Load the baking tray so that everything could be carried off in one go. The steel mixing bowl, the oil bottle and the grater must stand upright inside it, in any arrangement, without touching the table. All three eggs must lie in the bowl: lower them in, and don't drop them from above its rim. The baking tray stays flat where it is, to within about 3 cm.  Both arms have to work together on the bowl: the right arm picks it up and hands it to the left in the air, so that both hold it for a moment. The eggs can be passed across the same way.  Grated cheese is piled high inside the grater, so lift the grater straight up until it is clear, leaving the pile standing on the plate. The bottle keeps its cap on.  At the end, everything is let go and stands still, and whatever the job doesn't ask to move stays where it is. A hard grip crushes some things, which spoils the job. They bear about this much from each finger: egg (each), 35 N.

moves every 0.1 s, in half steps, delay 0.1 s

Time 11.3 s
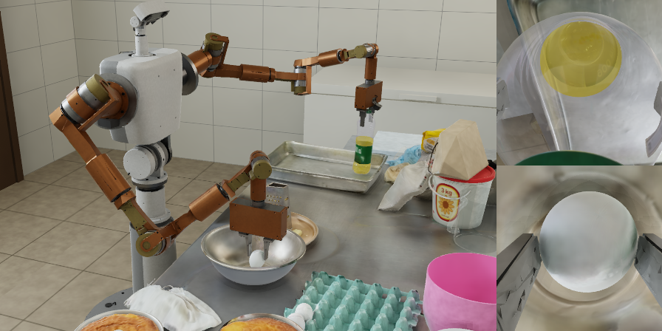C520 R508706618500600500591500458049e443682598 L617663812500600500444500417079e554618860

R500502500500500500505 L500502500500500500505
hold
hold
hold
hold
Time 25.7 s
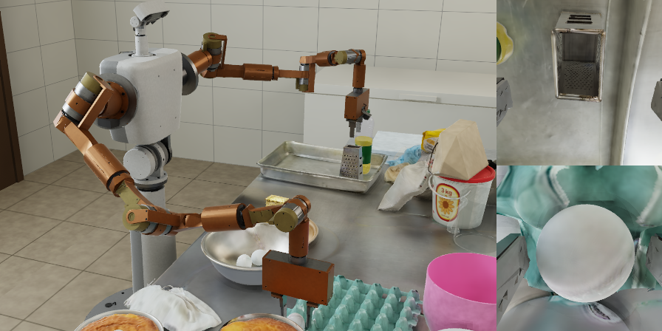C520 R530704538501600500591499458049e451652561 L600663778500600500455500411067e559612848

R500500500500500500494
R500500500500500500494
R500500500500500500494
R500500500500500500494
R500500500500500500494
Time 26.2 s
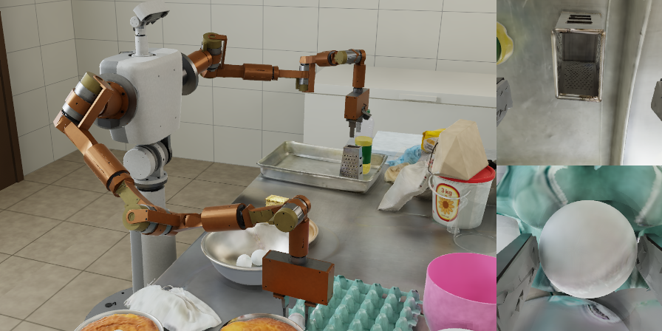C520 R530704538501600499591499458042e451652561 L600663778500600500455500411067e559612848

R500500500500500500495
R500500500500500500495
R500500500500500500507
hold
hold
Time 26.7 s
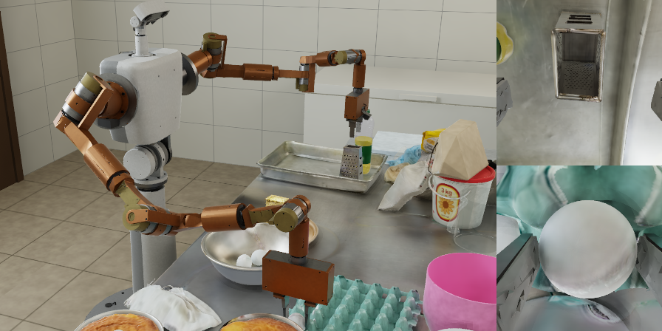C520 R530704538501600499591499458042e452652561 L600663778500600500455500411067e559612848

hold
R500478500
R500456500
R499418498
R500390500
R495394534499482498500
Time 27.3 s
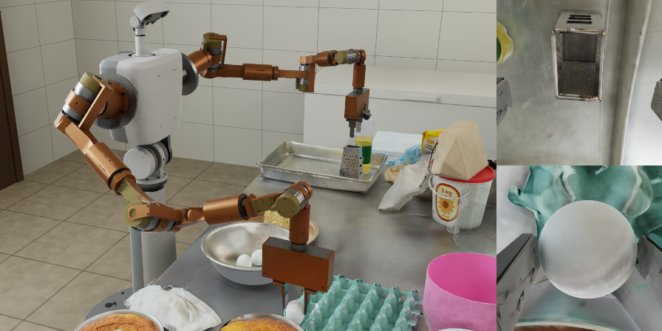C520 R530690539499600500591501458042e453649561 L600663778500600500455500411067e559612848

R486410569499466498500
R475454602500450500500
R471490621500440500500
R468504630500436500500
R468504630500436500500e502544542
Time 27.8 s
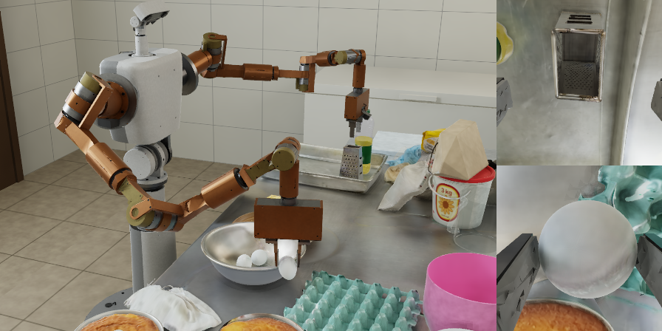C520 R524678565501600500600499503042e454651563 L600663778500600500455500411067e559612848

R470504630500438500500e508540546
R470504632500438500500
R470504630500438500500
R469506628500438500500
R475538602500450500500
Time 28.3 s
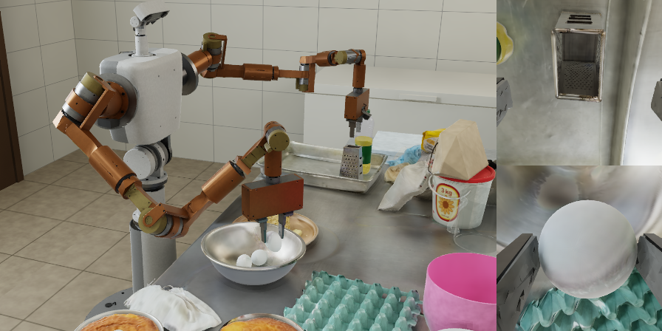C520 R516679599501600500582499557042e454661573 L600663778500600500455500411067e559612848

R482566576500464500500
R489584540501482502500
R495590515500494500500
R497584503
R498574501
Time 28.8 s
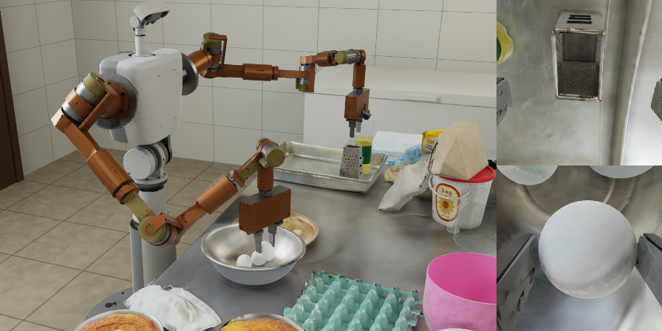C520 R513699609501600500571499570042e449669578 L600663778500600500455500411067e559612848

R500550500
R500532500
R498516501501500502514
R498506501501500502514
hold
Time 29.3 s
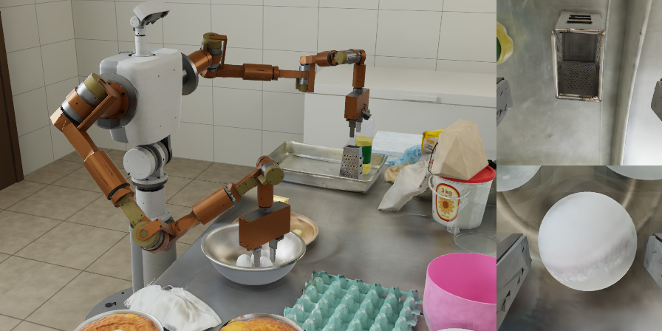C520 R513706609501600500571500570053e445673579 L600663778500600500455500411067e559612848

hold
hold
hold
hold
hold
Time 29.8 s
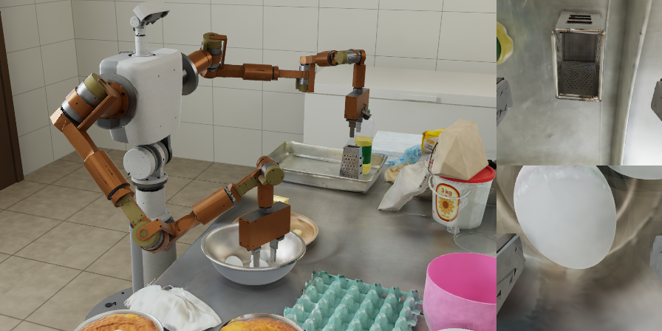C520 R513706609500600500571500570056e446672579 L600663778500600500455500411067e559612848

R500476500
R500454500
R502418499
R499390498
R470402475512498485500
